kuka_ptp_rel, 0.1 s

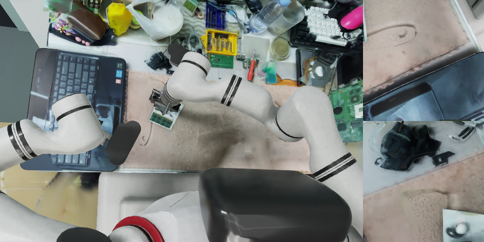R joints 94 123 -137 -37 -104 -75 267, 296 61 31, 0 0 -100, -36 -93 0, 29. L joints -23 -74 126 123 120 90 -126, 193 256 66, 0 0 -100, -89 45 0, 36. Camera 133 201 858, 14 -24 -96, 2 -97 24

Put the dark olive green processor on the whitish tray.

R: PTP_REL {A1 -0.02, A2 0.16, A3 -0.03, A4 0.20, A5 -0.03, A6 0.15, A7 -0.05}
R: GRIP(18.6)
L: GRIP(25.7)
